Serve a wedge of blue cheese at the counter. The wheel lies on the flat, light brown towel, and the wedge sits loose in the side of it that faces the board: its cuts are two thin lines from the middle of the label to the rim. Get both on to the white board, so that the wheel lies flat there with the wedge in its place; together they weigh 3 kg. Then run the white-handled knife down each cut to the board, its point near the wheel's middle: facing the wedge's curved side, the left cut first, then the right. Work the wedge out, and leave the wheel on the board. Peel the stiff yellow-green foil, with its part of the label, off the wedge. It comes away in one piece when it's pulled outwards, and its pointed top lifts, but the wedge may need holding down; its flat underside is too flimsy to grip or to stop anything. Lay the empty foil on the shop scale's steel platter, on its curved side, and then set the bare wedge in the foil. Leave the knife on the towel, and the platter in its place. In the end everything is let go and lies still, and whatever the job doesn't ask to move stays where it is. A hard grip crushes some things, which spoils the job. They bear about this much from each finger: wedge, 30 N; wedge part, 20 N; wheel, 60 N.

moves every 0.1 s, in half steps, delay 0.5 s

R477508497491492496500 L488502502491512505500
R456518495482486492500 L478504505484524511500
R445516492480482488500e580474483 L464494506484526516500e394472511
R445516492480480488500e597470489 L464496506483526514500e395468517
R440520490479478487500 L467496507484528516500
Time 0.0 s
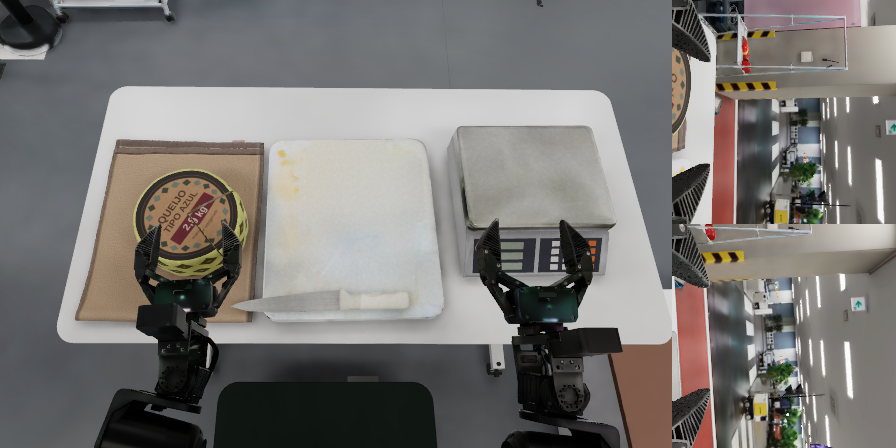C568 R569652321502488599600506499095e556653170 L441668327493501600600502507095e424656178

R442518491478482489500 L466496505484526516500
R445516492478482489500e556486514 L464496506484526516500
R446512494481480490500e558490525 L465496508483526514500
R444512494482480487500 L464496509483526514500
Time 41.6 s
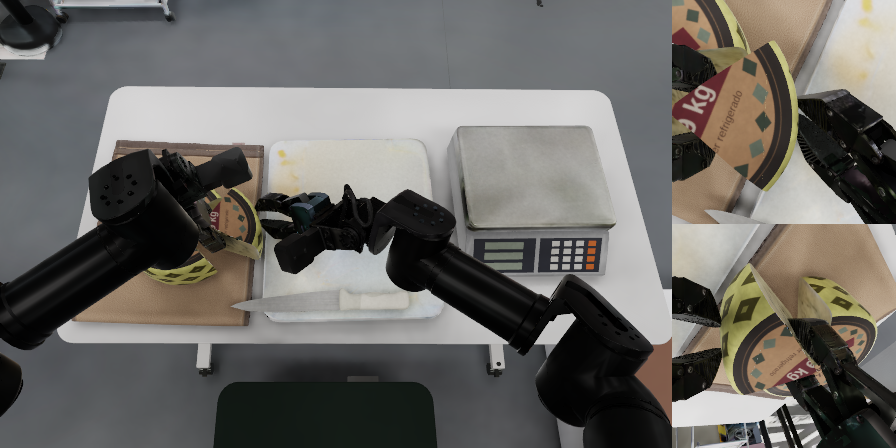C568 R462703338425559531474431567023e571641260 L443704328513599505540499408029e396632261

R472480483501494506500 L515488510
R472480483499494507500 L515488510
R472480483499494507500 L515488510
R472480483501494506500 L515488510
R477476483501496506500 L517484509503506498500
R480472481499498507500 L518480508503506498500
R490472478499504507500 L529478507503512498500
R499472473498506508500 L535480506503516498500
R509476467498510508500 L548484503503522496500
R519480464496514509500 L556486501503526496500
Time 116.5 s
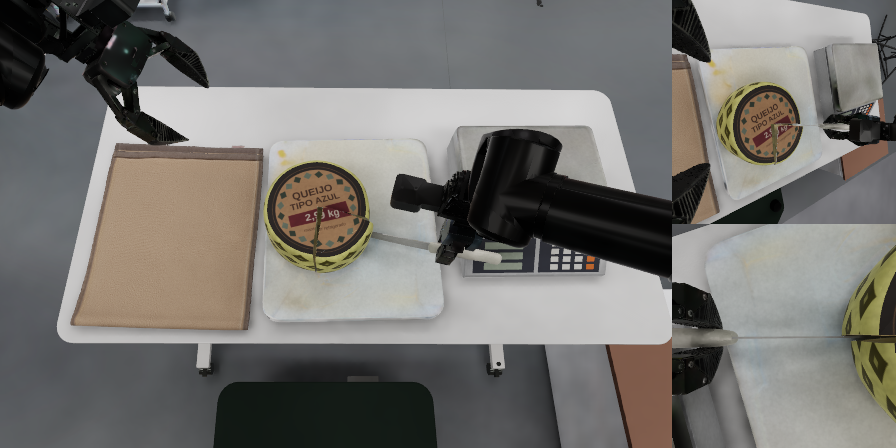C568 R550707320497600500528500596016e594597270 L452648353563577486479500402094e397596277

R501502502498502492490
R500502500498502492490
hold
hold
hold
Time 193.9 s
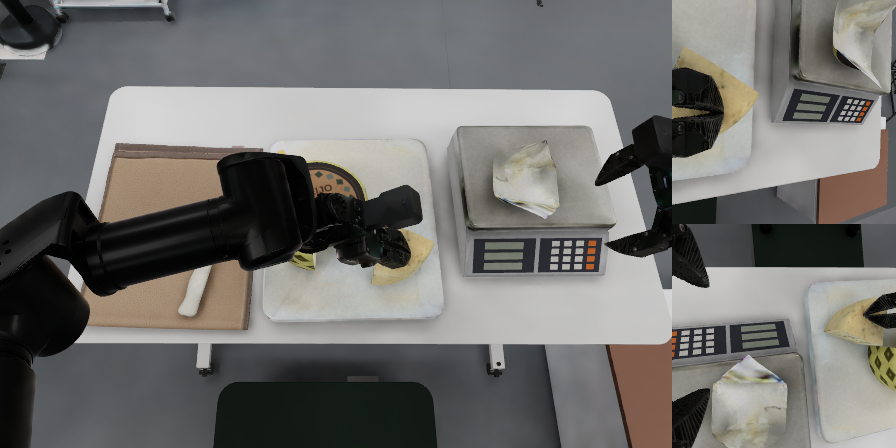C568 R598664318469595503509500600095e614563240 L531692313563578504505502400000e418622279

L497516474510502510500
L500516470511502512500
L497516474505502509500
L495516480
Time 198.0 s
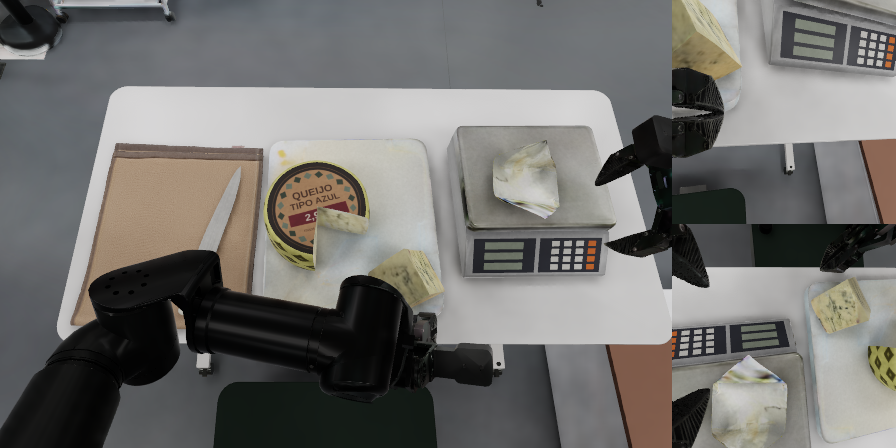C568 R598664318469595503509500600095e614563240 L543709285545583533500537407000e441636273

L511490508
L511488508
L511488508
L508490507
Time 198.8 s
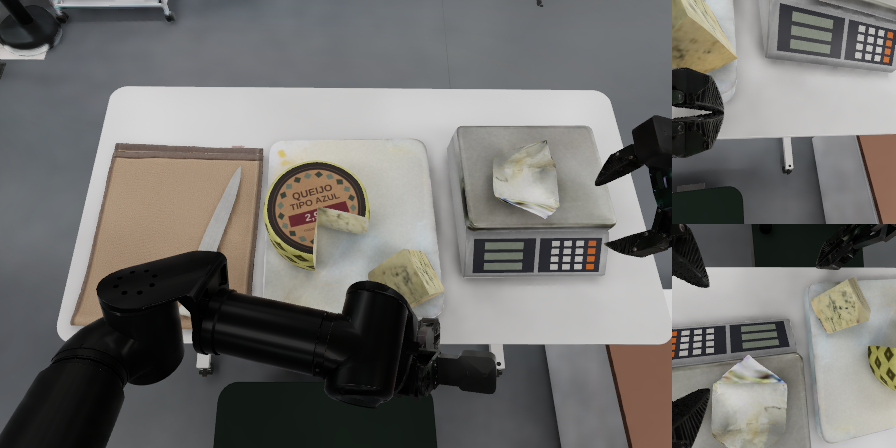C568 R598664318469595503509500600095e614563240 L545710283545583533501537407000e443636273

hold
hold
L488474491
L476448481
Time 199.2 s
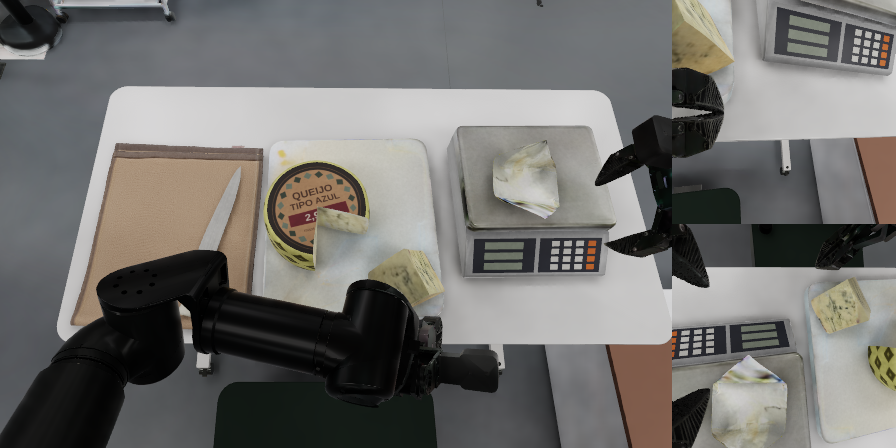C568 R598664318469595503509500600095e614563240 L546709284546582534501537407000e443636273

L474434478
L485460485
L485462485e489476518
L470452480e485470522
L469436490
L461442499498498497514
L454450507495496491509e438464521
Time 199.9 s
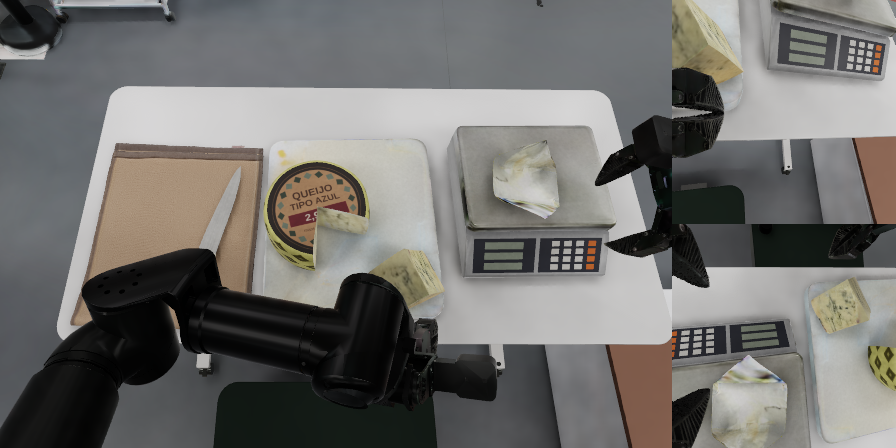C568 R598664318469595503509500600095e614563240 L542700281546582534502538407000e440636274

L455464514499494494507e440454524
R474510494500494500500 L453472526499494494515
R448522488499488498500 L445482533494494490515
R435526486499484498500 L438480541493490488511
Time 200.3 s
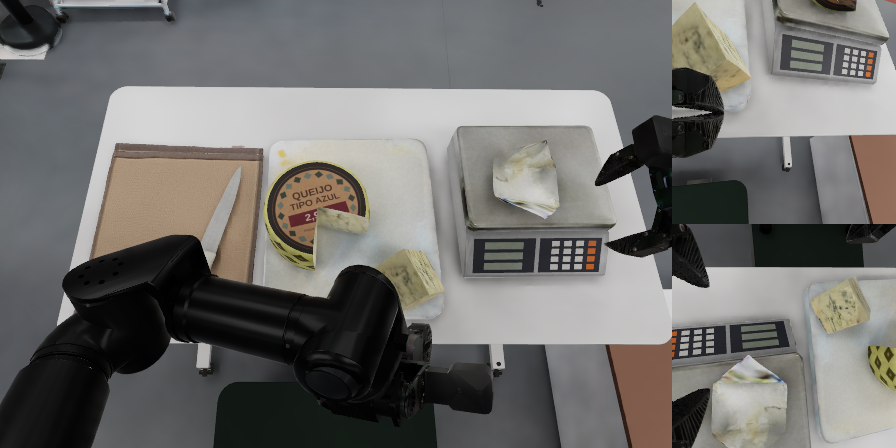C568 R598664318469595503509500600095e614563240 L536690277546582533502536407001e437632276

R435526486501484497500 L440482536493490488519e400470480
R437528485501484497500 L441484538493490488516e400468473
R434526484499482498500 L434484542494490490512
R460516490500490500500 L461490524498494492505
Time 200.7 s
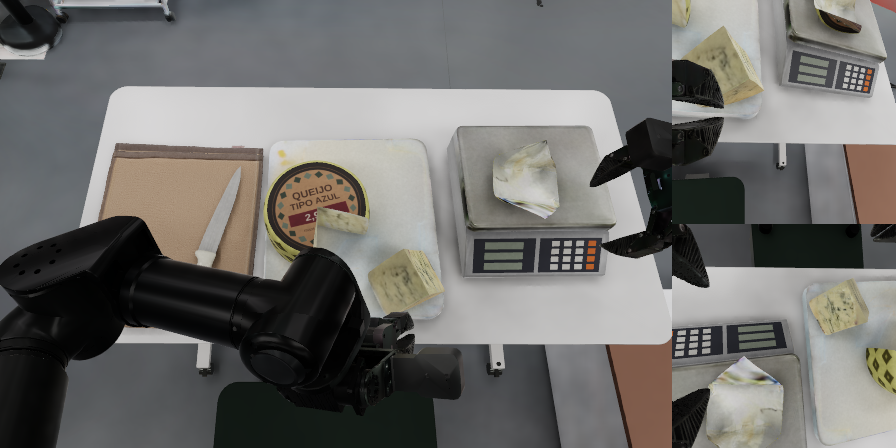C568 R595665317469595502507500600095e613563240 L527683281550581532508533406014e424626278

R462516489500490500500e497506511 L462490526498494492517
R450522489499488498500 L453488526491494489516
R432526485500484500500 L436488541491490489512
R458516491500490500500 L461492524496494493505
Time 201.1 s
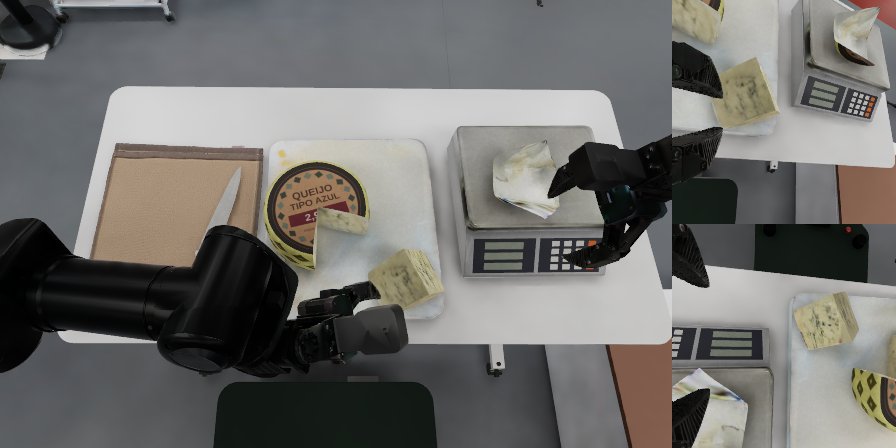C568 R582671315470595499496500600095e610561244 L515679289555578531517526405033e404621274

R462518489499490498500 L460494522497492495516
R448524490501488497500 L453488526494492490515
R434526484500484500500 L436488541493490488511
R459516488500490500500 L458494523494494494505
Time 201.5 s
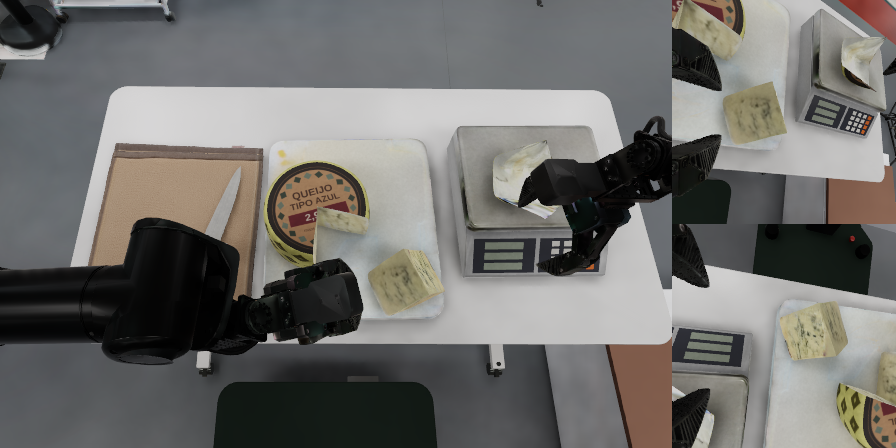C568 R572675313471596497487500599095e608561248 L506677295559575531523520405048e391617267

R460516490499490498500 L457496526494492494517
R447522491501486497500 L450490530491492489516
R438524487500484500500 L437492542492488490512
R461518487500490500500e487510518 L458496528497492495505
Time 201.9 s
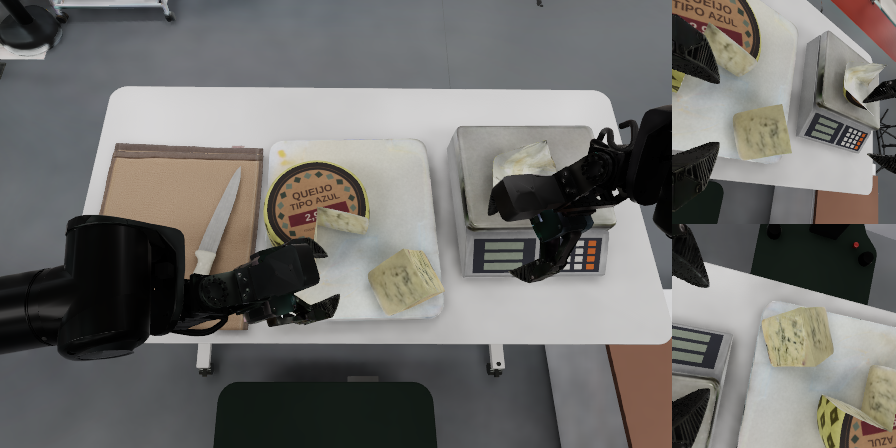C568 R562679311472596495479500598095e604560253 L497674301563571531529515406062e380613258

R470514492500494500500 L468498520497494495516
R467512493500494500500 L470498517494496494515
R467512493500492500500 L466498521495494496512
R474510494500494500500 L473498517498496497506
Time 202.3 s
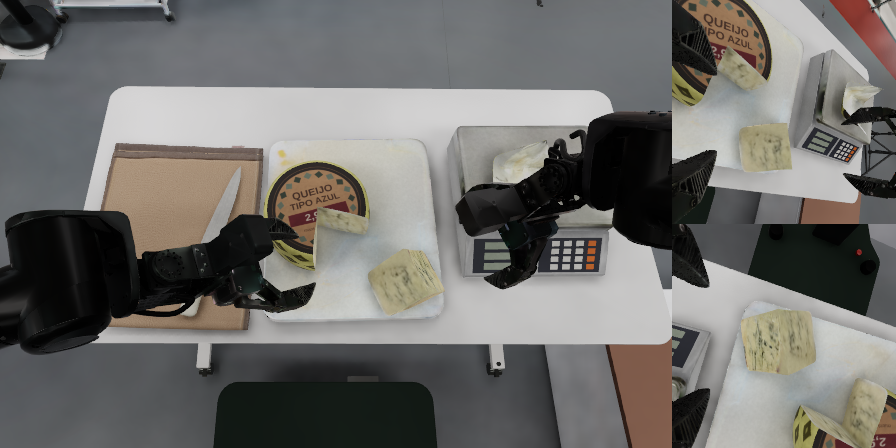C568 R552682309474596492471500596095e600561258 L488671307566569531535508407077e373609250

R481508495500494500500 L479498512498496497500
R485506497 L483500510
R486506499 L485500506496498497500
R486506499500496500500 L486500508
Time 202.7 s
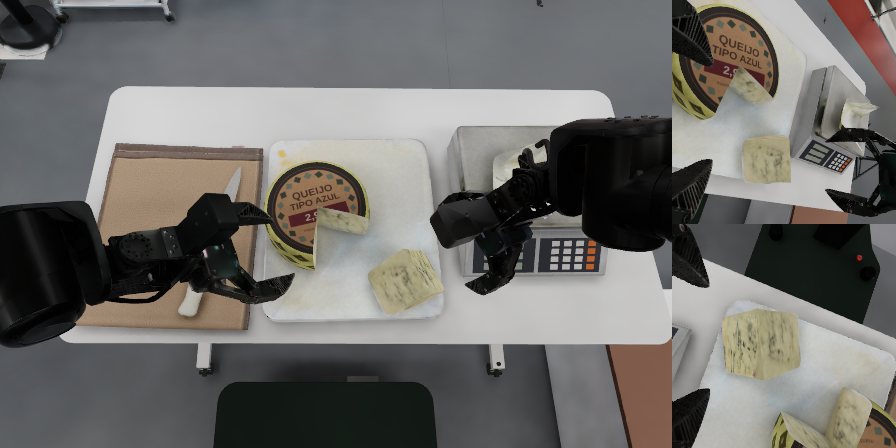C568 R546685307475596491466500594095e597562262 L481670311568566531539504408091e370606245

R485506497 L484500509499498498500
R486506499500496500500 L486500508499498498500
R493502499 L490504503
L496504500
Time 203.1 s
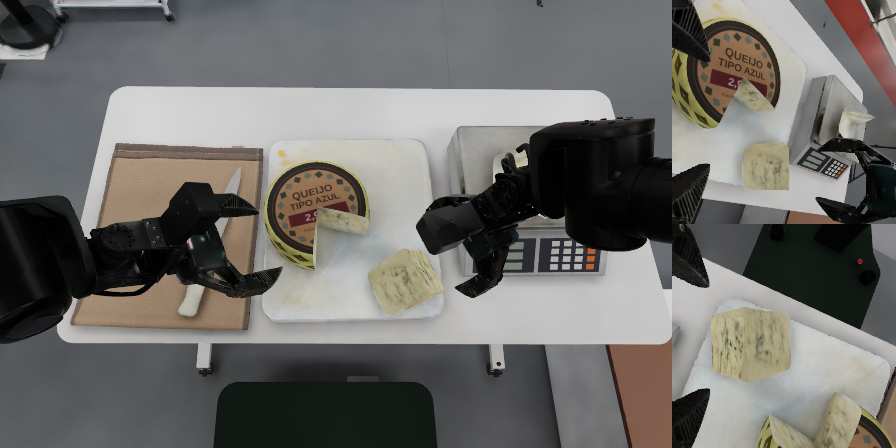C568 R542687307475596490463500593095e594562264 L478669314569565532541502409095e369605243

hold
hold
hold
hold
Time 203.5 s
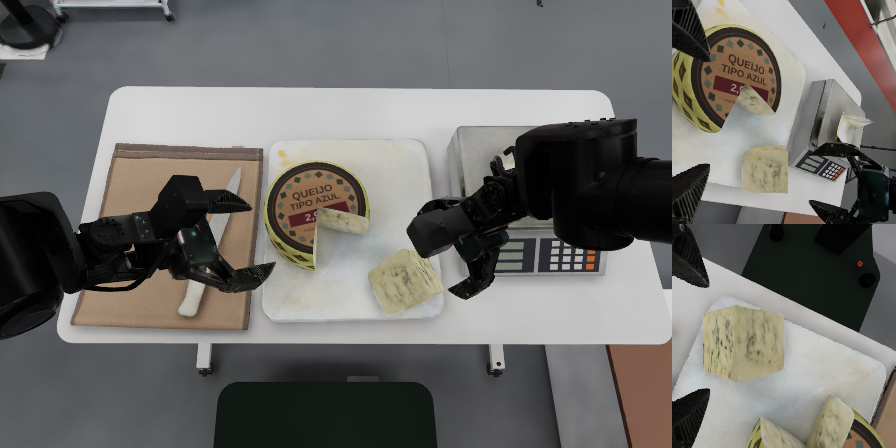C568 R539688306476596489461501592095e593563266 L475669315569564532542501409095e368604242

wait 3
R494514501
R489524501500502500500
R489528497
R492522498
R495518498
R496516500499502498500
R496516500
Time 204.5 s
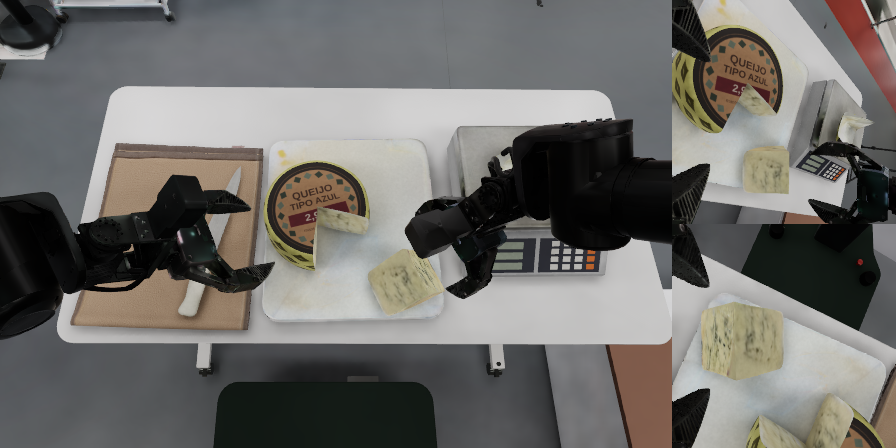C568 R538689306475596490461500592095e592564267 L475669315569564532542500409095e368604241

R493516499
R495514498
R497508499
R500504500
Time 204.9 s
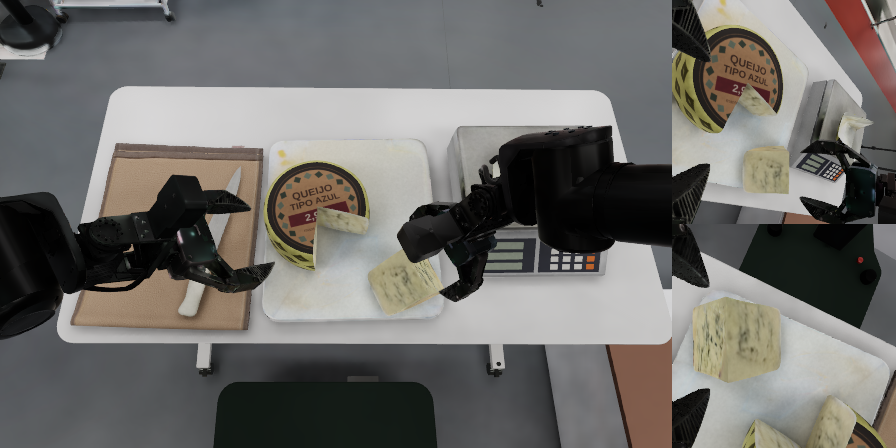C568 R537693306475596490461500592095e590566269 L475669315569564532542500409095e368604241

hold
hold
hold
R496516497
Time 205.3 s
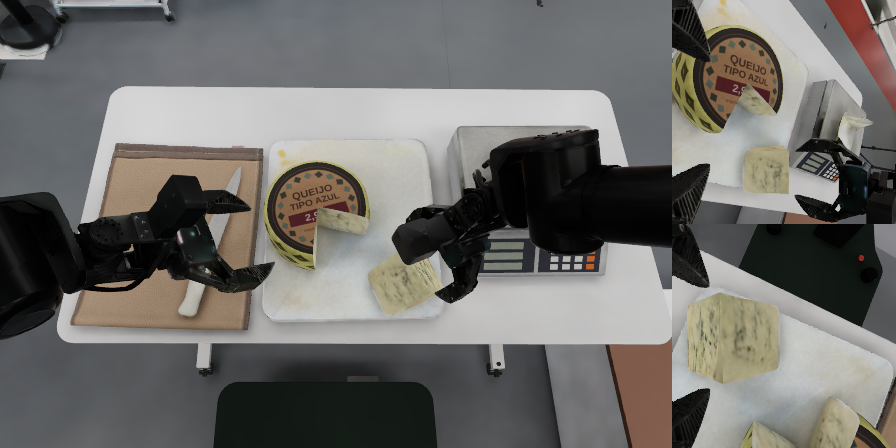C568 R536696306476596490461500592095e589568270 L475669315569564532542500409095e368604241

R494530497
R492536493
R493530495
R495524496
R499514498
R499510498
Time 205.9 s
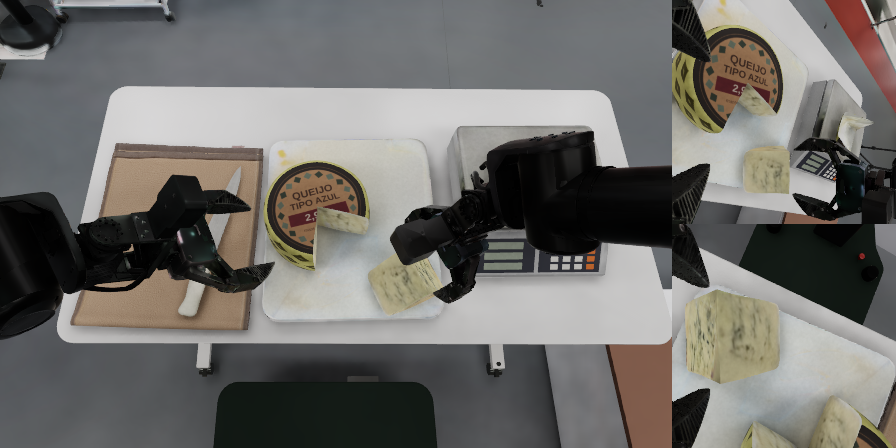C568 R535698306476596490462500592095e589569271 L475669315569564532542500409095e368604241

R497512499
R497516499
R497516499
R496514497
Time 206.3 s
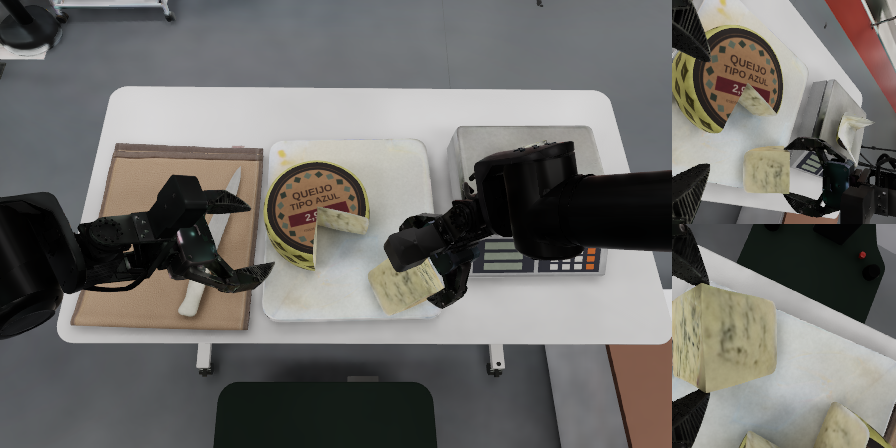C568 R534703305476596489462501592095e587573273 L475669315569564532542500409095e368604241

R499510498
R500504500500500500492
R500500500500502500492
R500500500500500500485
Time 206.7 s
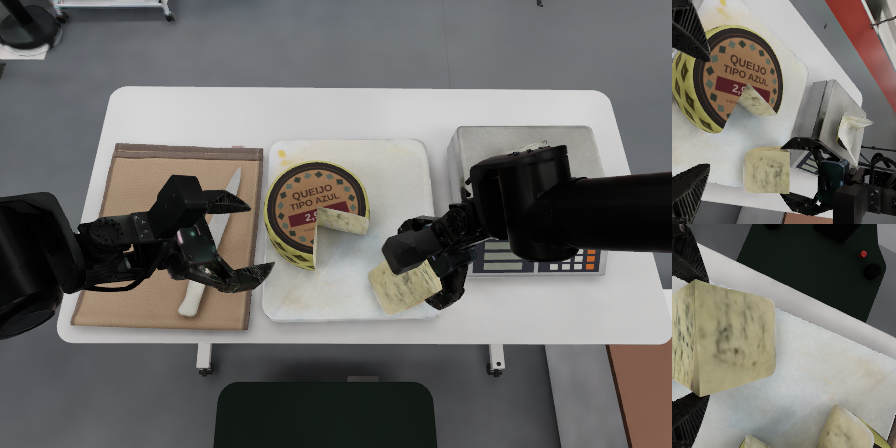C568 R533706305476596489462501592095e586574274 L475669315569564532542500409095e368604241

R499500498500500500485
R499500498500500500487
R500500500500500500488
R499502498500500500492
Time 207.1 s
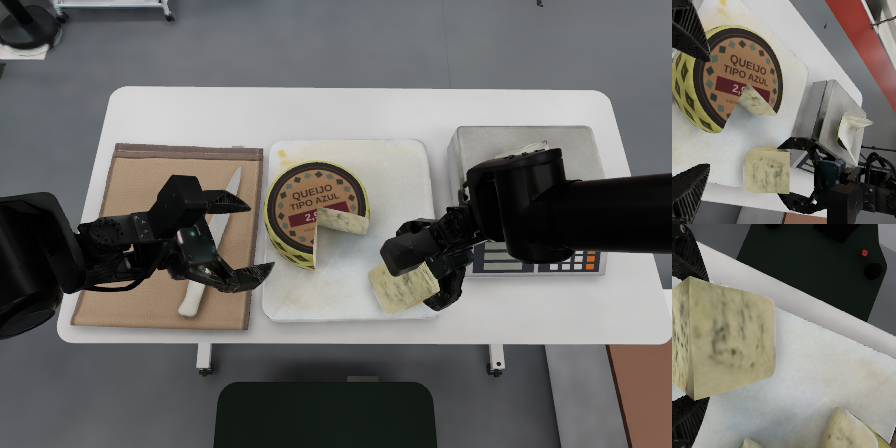C568 R533707305476596490462501593093e586575275 L475669315569564532542500409095e368604241

R499502498500500500492
R501502497500500500492
hold
hold
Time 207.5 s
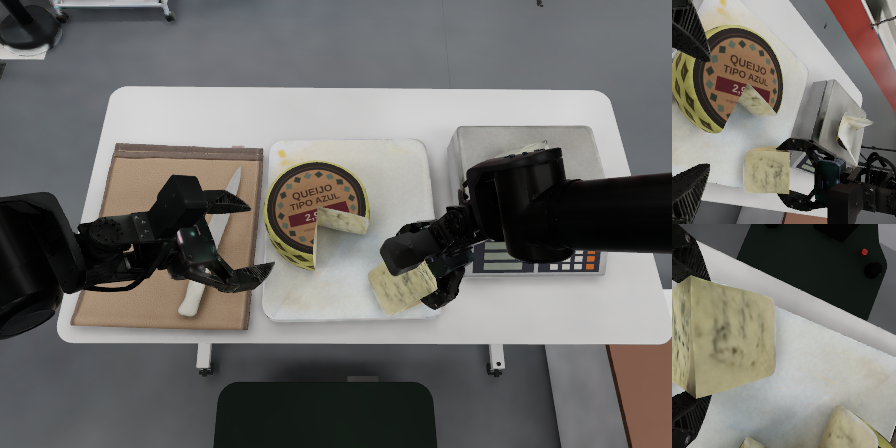C568 R533707305476597490462500593087e586575275 L475669315569564532542500409095e368604241

hold
R499478498
R500452500
R499458503
R498478513
R498494505
R497494504
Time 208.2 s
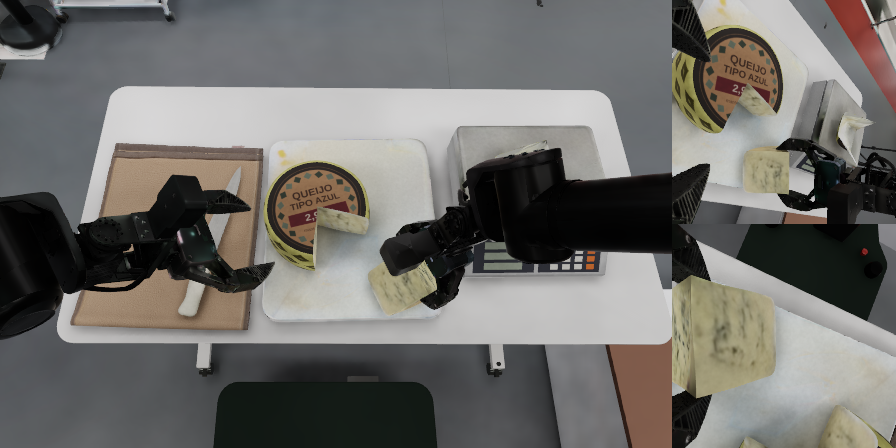C568 R533707305476597490462500593086e586575274 L475669315569564532542500409095e368604241

R497494504
R497494504
R497496504
R499496503
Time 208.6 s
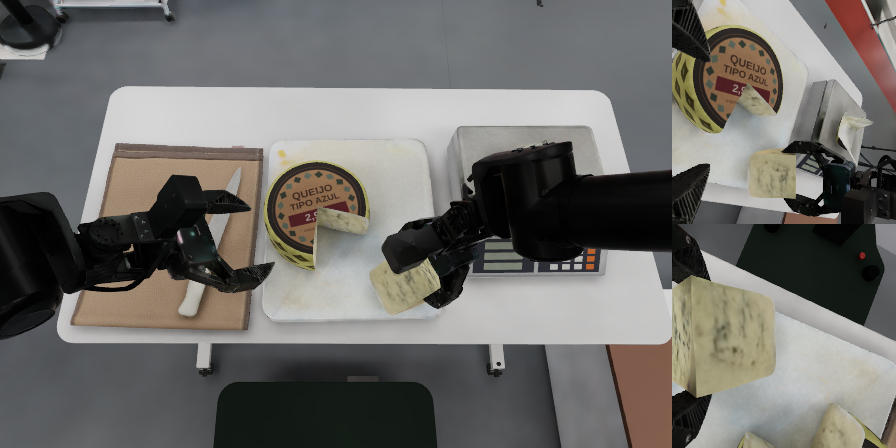C568 R533702305476597489462501593086e587571273 L475669315569564532542500409095e368604241

hold
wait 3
R506456503
R511414508
R516396521
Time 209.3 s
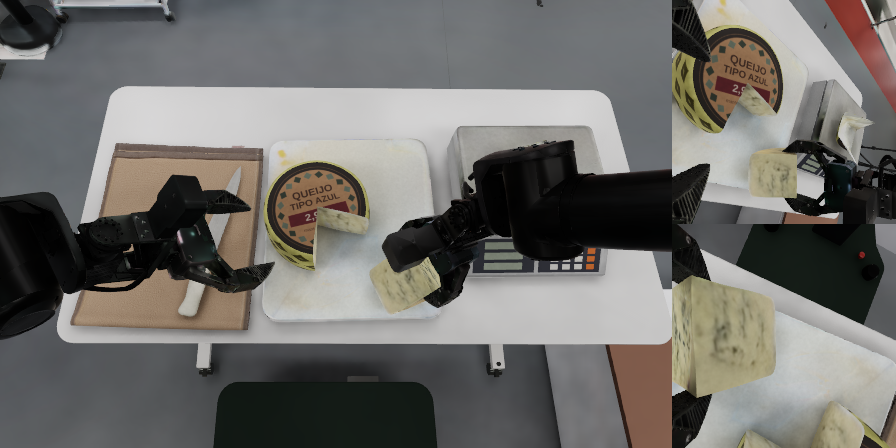C568 R533701305476597490462501593086e587570272 L475669315569564532542500409095e368604241

R521398521
R533418527503506501490
R544436537503510501490
R555464545502514499490
R558480550502516499490
R551490542502514499490
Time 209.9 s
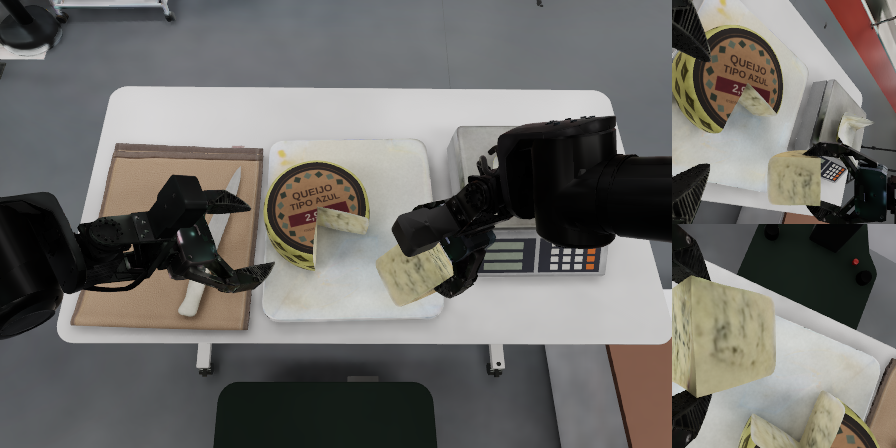C568 R536686306476596489462501592086e591562267 L475669315569564532542500409095e368604241

R551498542500514500490e518520495
R556502542500514500490e517524497
R559504547502516499490
R558502546500516500490
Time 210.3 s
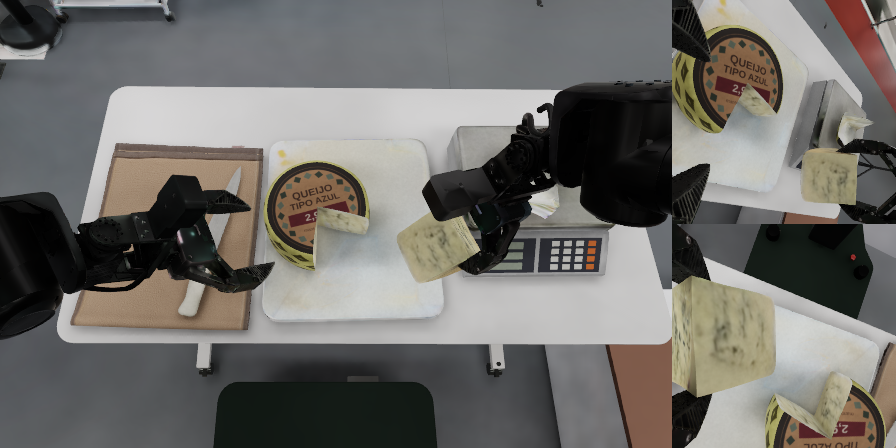C568 R544674313475596491468501595086e595558261 L475669315569564532542500409095e368604241

R558504546500516500490
R559504547500516500490
R558502546500516500490
R559502547500516500490
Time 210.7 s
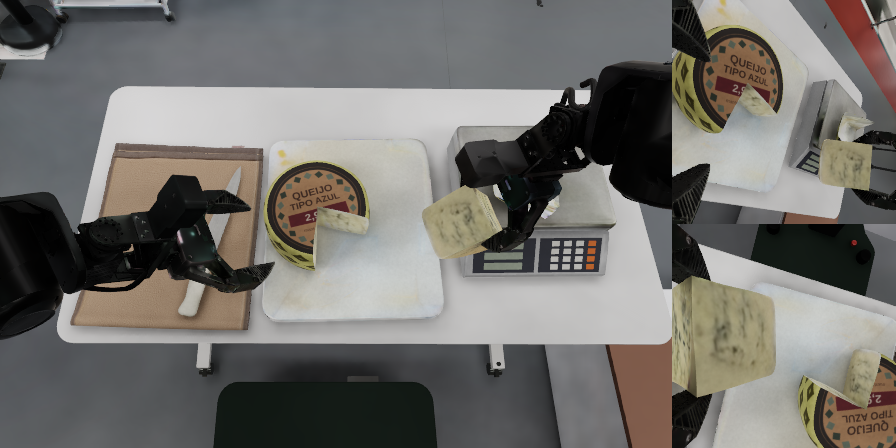C568 R555673322475597494478500598086e598561260 L475669315569564532542500409095e368604241

R559504547500516500490
R559504547502516499490
R556504547501516497490
R551502542499514498490
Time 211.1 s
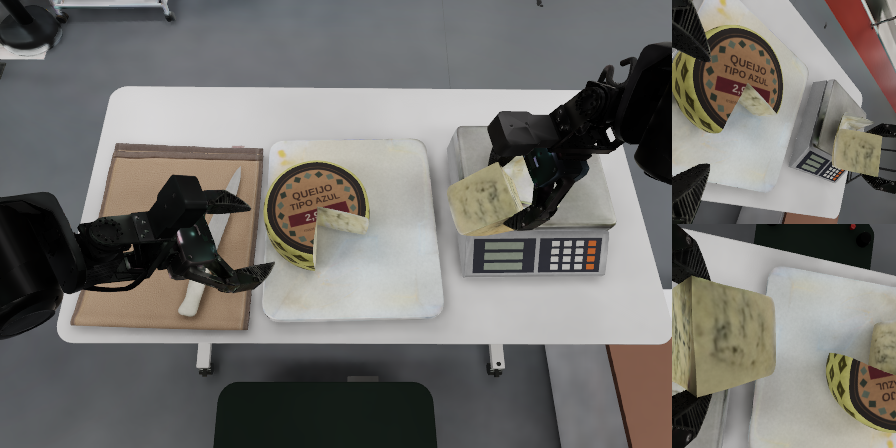C568 R566673331474596496488501599086e599565262 L475669315569564532542500409095e368604241

R533502530500508500490
R527504524502506499490
R524504523500506500490
R524502523500508500490
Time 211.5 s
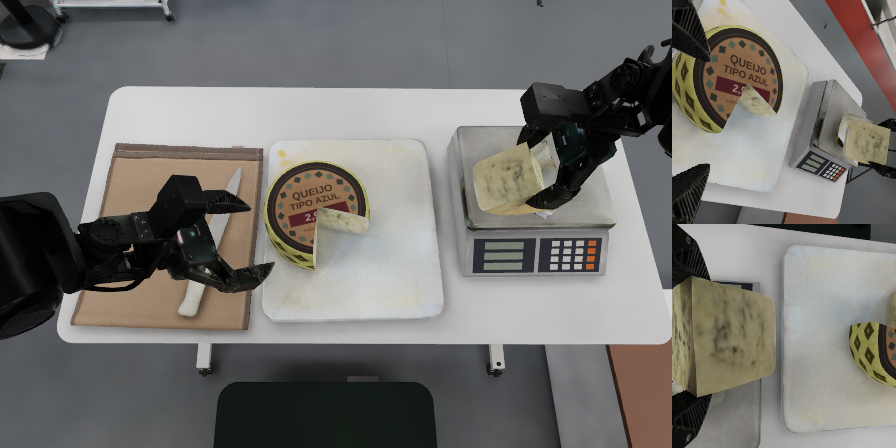C568 R578674340473596500500500600086e598570264 L475669315569564532542500409095e368604241

R522502520500506500490
R518500515500504500490
R515502515501504497490
R511502512501504497490
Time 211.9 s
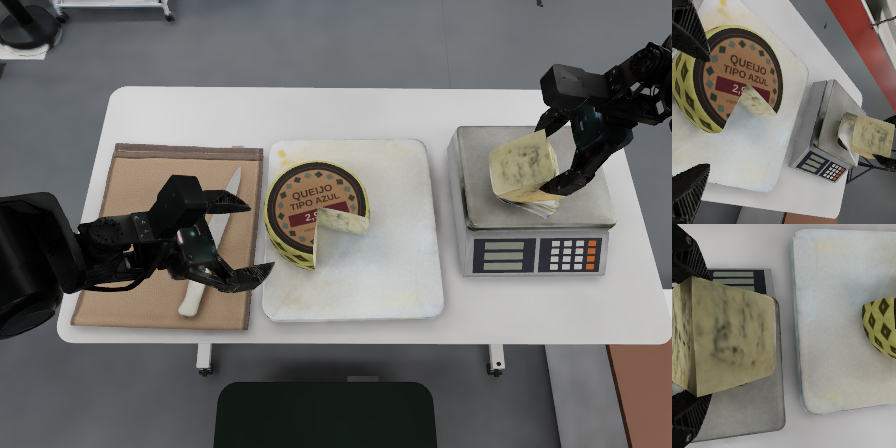C568 R585674346474596501506501600086e597575267 L475669315569564532542500409095e368604241

R510500510
R513500511500504500490
R511500512
R504502507
